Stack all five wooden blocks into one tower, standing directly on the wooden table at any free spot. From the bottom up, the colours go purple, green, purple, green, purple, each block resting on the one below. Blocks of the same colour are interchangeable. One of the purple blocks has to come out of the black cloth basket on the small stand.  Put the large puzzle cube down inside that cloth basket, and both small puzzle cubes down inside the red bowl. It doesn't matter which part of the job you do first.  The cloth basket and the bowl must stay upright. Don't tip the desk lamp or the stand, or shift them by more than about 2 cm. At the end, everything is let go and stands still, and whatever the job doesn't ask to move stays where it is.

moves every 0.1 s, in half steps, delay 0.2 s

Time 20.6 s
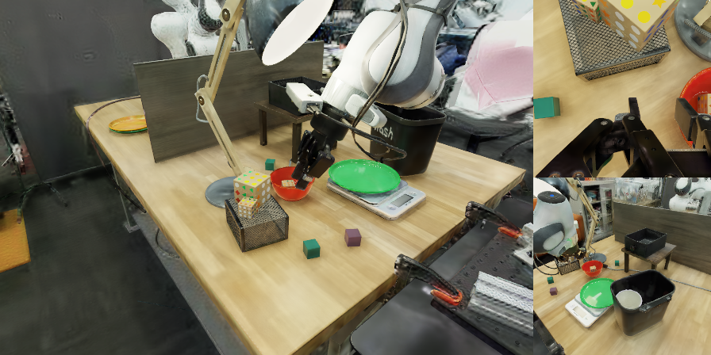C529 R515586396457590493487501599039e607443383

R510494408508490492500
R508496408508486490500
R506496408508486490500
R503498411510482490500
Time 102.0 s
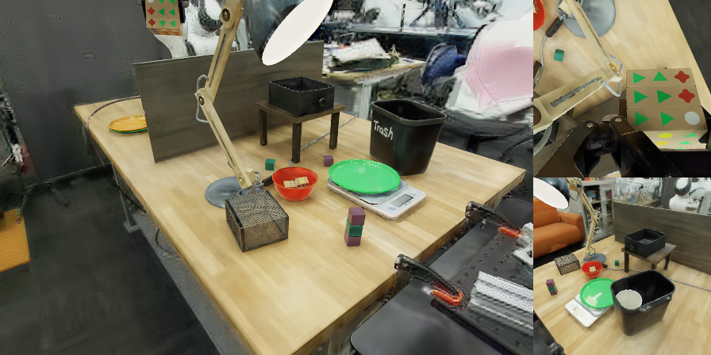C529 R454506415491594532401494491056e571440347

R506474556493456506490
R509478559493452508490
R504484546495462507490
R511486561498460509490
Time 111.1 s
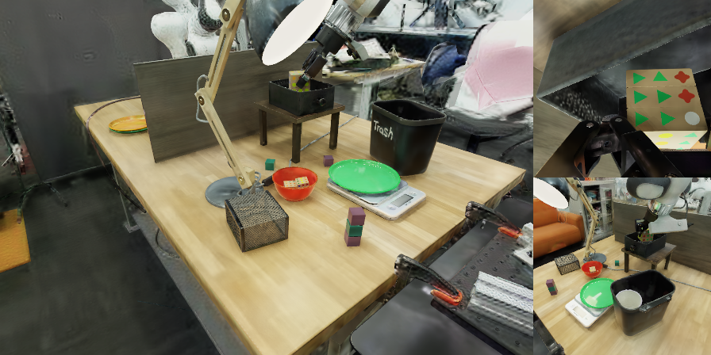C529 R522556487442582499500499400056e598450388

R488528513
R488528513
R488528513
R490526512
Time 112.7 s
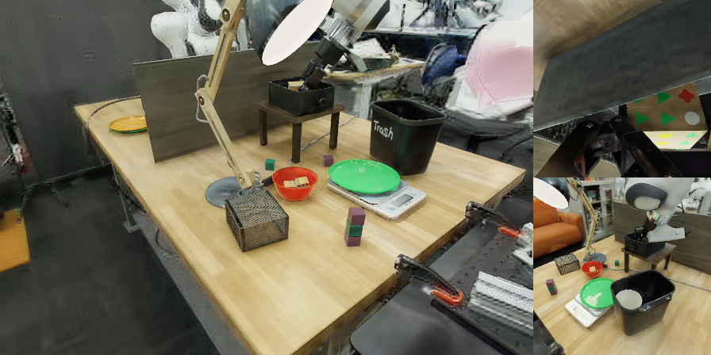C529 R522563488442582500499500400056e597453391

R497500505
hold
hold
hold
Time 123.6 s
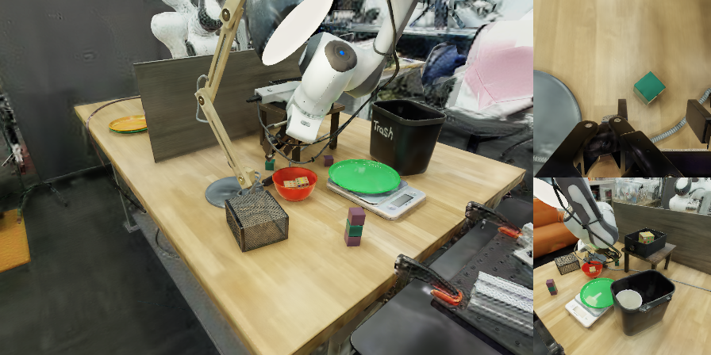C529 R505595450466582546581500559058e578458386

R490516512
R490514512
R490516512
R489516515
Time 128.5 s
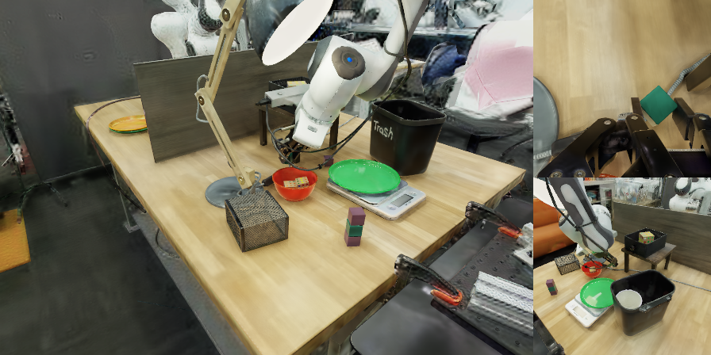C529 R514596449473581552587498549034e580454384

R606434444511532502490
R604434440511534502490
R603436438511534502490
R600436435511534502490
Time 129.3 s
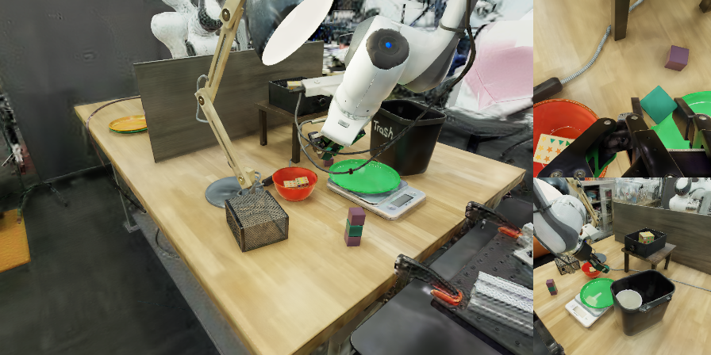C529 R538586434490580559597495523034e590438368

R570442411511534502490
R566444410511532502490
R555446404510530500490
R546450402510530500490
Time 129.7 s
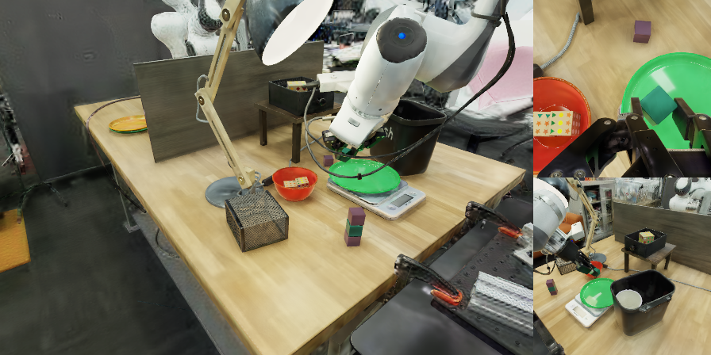C529 R547582423500580560600496506034e594432357

R540452401510530500490
R530456403508530500490
R522460405508530498490
R514464407508530498490
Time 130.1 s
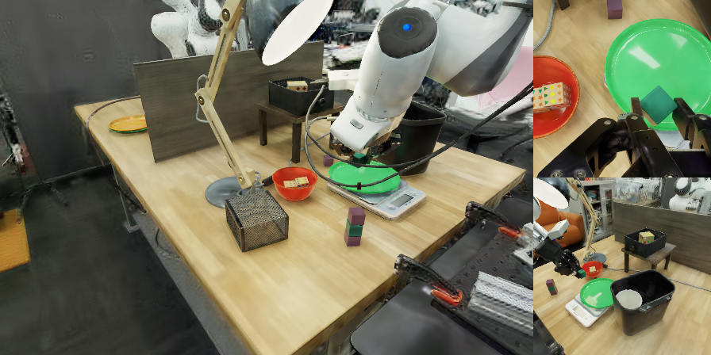C529 R550578408509580559599496490034e598428347

R502470409508530500490
R495476411508530500490
R490478416506532501490
R478484421507534503490
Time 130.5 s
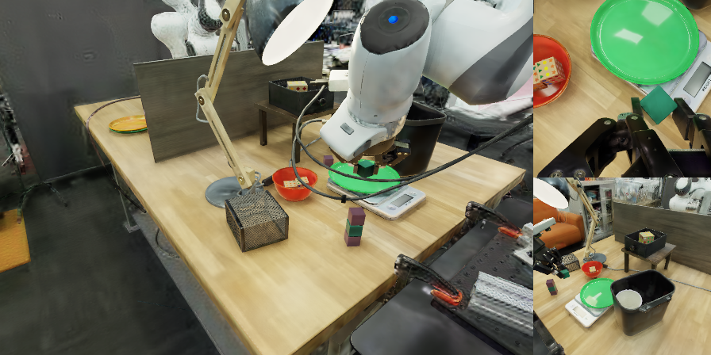C529 R549576392519581556596496474034e600426339

R467486425507536505490
R463492432509536504490
R471496451509528502490
R475504460507526503490
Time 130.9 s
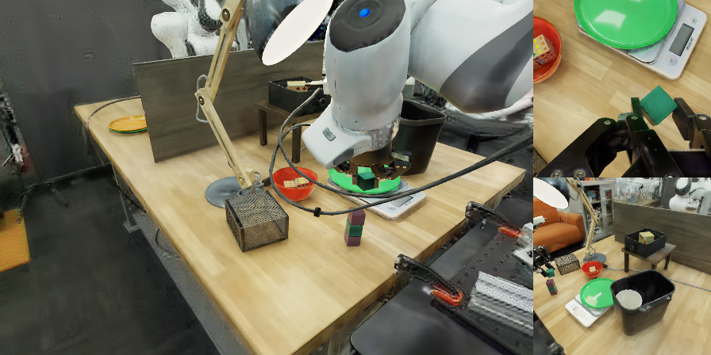C529 R545575379526582551591496459034e598426336

R479506468506524501490
R480504474506524501490
R480502476508520500490
R483500479508518500490
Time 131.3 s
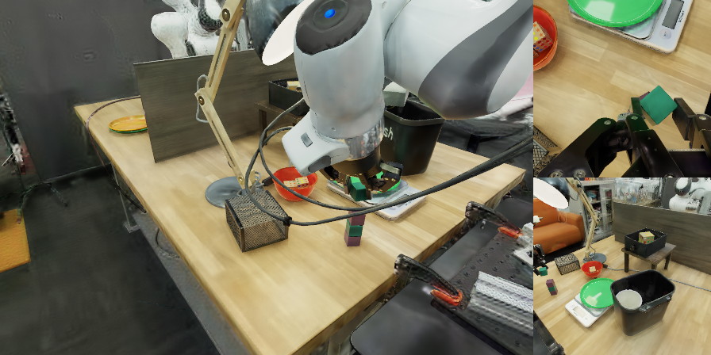C529 R541576371531583547586497449034e594428337

R491498486508514500490
R494498491508512500490
R497500495510512500490
R497502495510514500490
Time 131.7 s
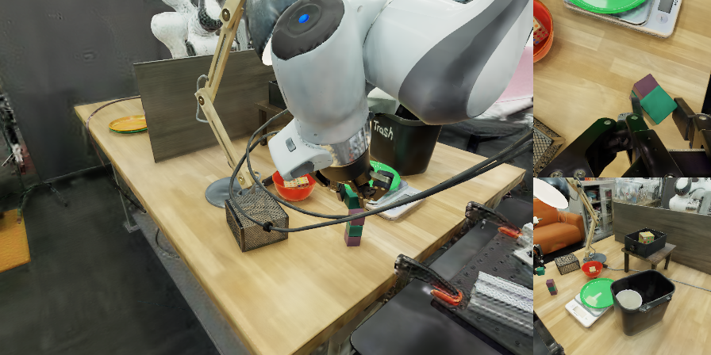C529 R537577368533583544583497444034e590429338

R496504493510514500490
R494502493508514500490
R499498496508510500490
R502494500510508498490
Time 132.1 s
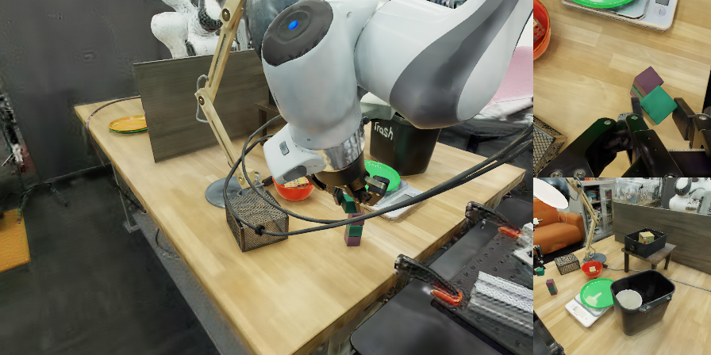C529 R536579367534584543580498441034e588430340

R504492501510506498490
R504490501510506498490
R504488501510506498490
R507488503510506500490
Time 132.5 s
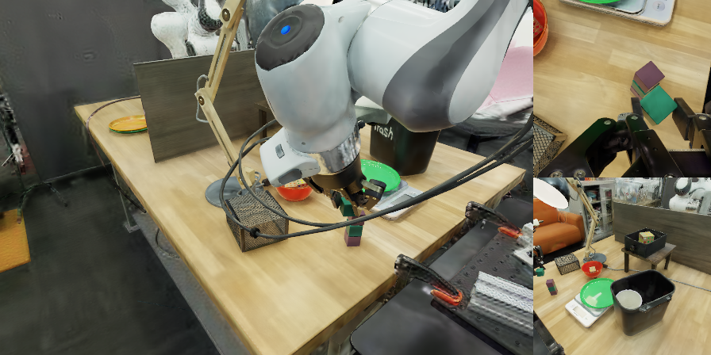C529 R535580366535584542579498439034e586431340

R504490501508504500490
R504494501506502501490
R503494503
R501496504
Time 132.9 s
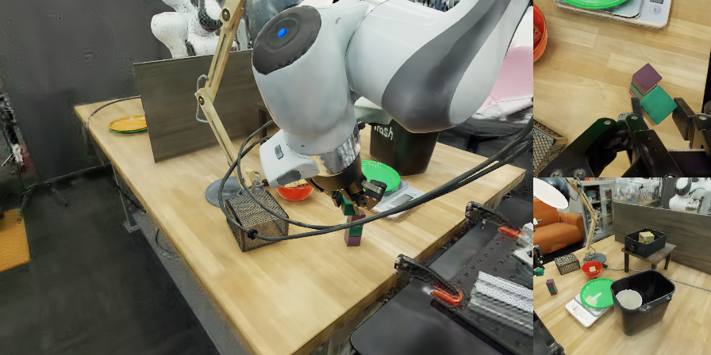C529 R536579366536582544578499437034e586431340

R499496506
R499496506
R499496506
R499498504
R499498504
R501498504
hold
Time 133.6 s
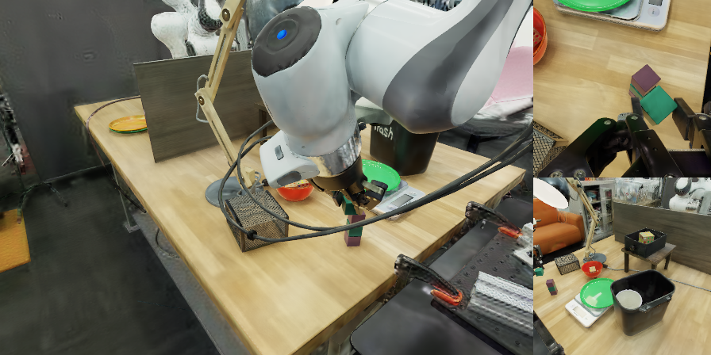C529 R536579366536582545578500437034e586431340

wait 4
R508502507
R510502510
R511502514
R514502515
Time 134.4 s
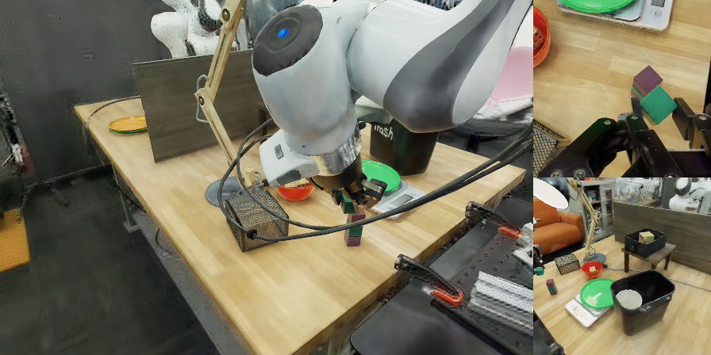C529 R536578366536582545578500438034e586431340

R514502517
R511504514
R511504514
R511506514
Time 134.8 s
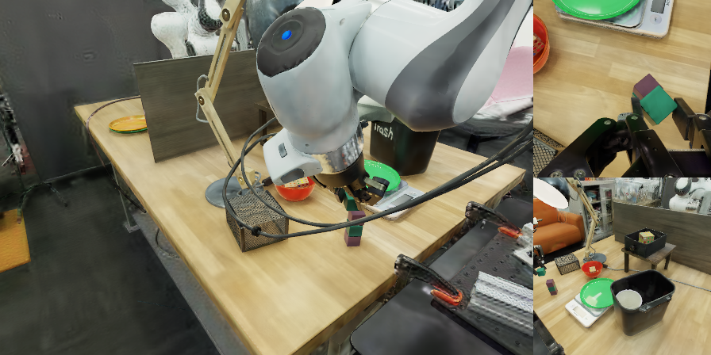C529 R538578369537581546578500437034e586430340

R509508512
R509508512
R509510512
R506510511495498503490
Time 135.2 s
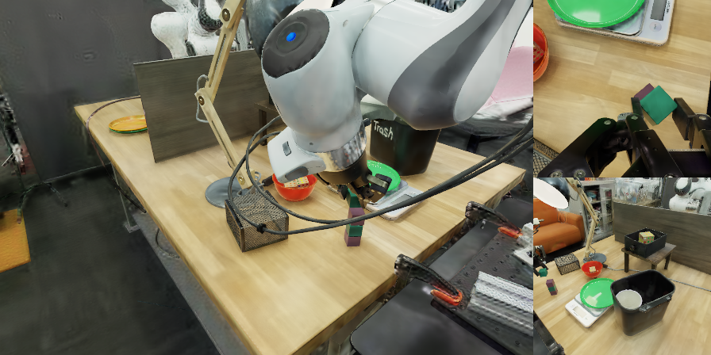C529 R539578371537580547578500437034e587430340

R506514511495498503490
R506514511493498504490
R506516509493498504490
R503520505493498504490
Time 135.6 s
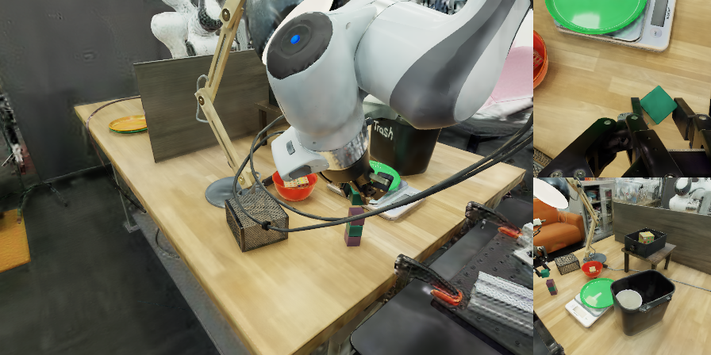C529 R541578373538580547577500437034e587430341

R501524504493498504490
R500524500493498504490
R498530498493498504490
R497534497493500504490
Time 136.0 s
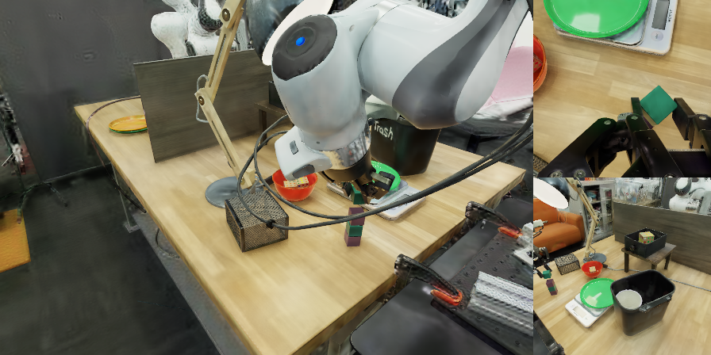C529 R542579375538580547578500437034e587430341

R497534495495500503490
R496534493495502503490
R494532493493502504490
R492528492493500504490
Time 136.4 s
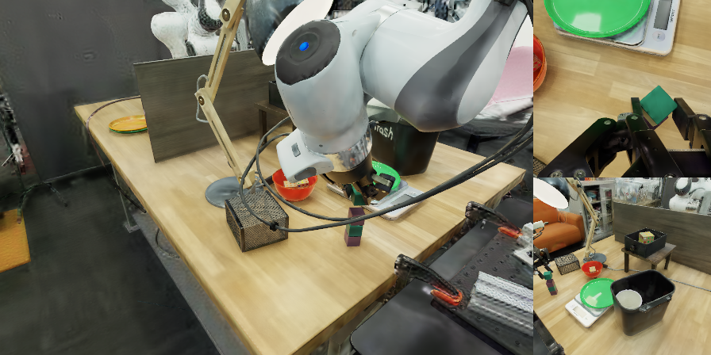C529 R542581375537580547578501438034e587431342

R492524493493500504490
R492522493493500504490
R492520493493502504490
R492520493495502503490
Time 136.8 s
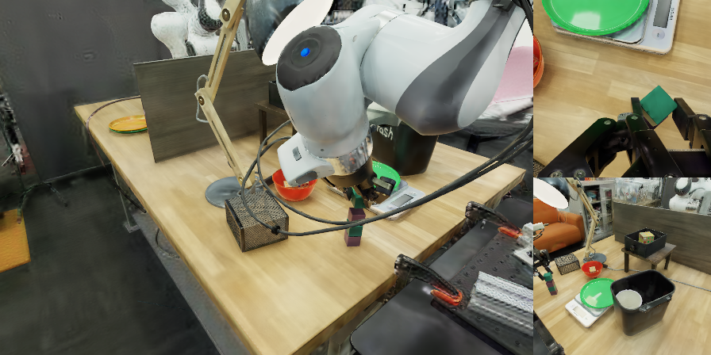C529 R543582375537580547578501438034e586431343

R495518495
R495514497
R496508499
R494502501
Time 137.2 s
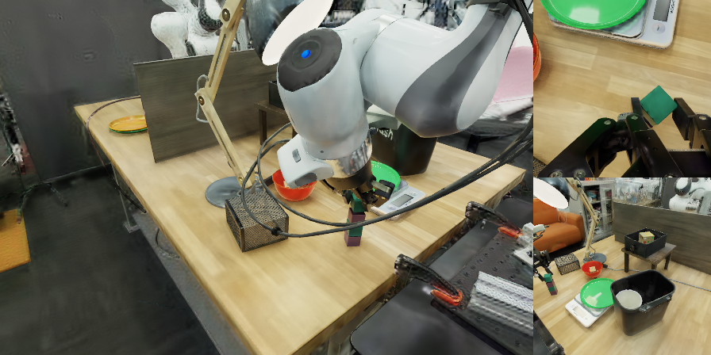C529 R542584374536581545578500437034e585431343

R495498503
R495496503
R498496502
R500498502
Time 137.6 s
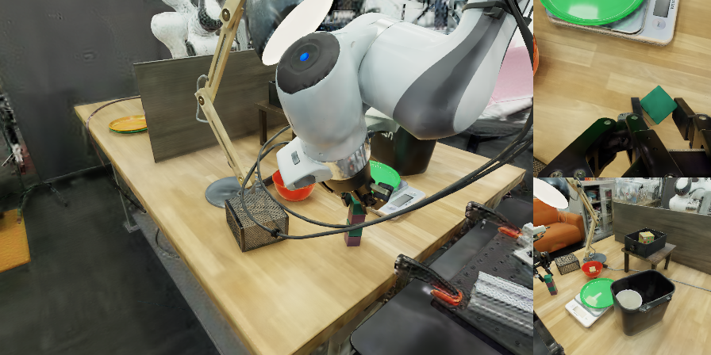C529 R542585374536582545578500437034e584432344

hold
hold
R502498500500500498526
R502498500500500498526
R502498500500500498526
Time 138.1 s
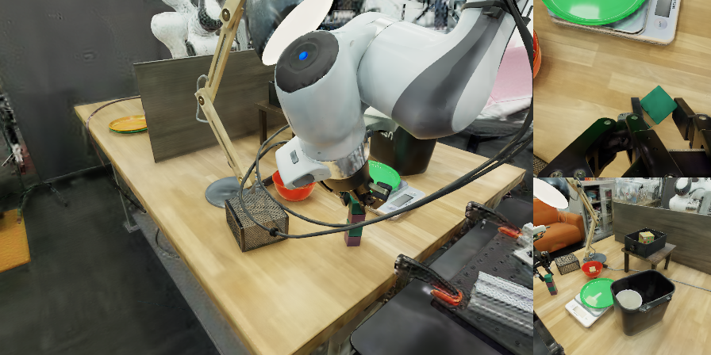C529 R541584374536582545578500437034e584432344

R502498500500500498517
R502498500500500498508
hold
hold
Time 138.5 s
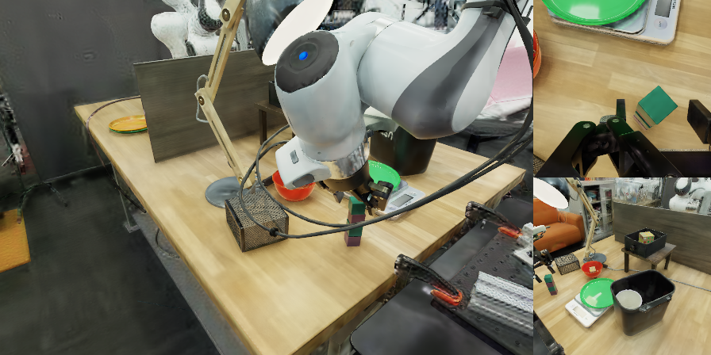C529 R541584374536582545578500437060e584432344

hold
hold
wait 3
R496490493
R491482488
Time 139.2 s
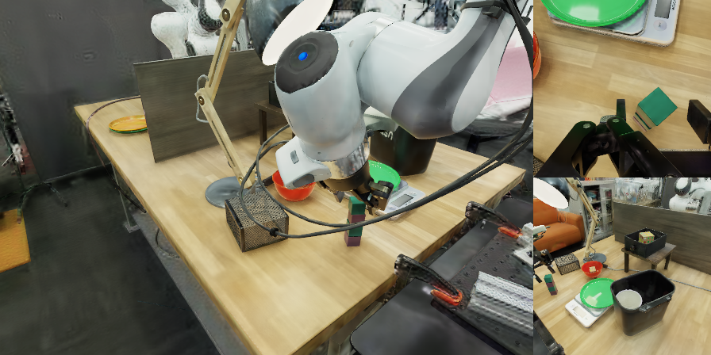C529 R542584374536581545578500437060e584432344

R487464487502496500500
R485446487506492499500
R498440517510486500500
R510442547514480499500
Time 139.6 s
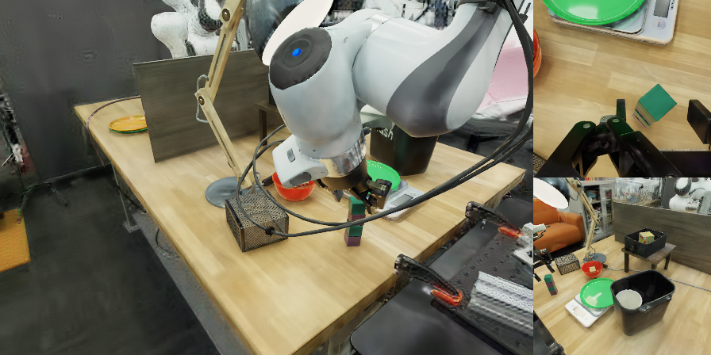C529 R540582373537581545578499437060e585431343

R518454553514482499500
R528468572514480499500
R533480583512478499500
R535486593512476499500
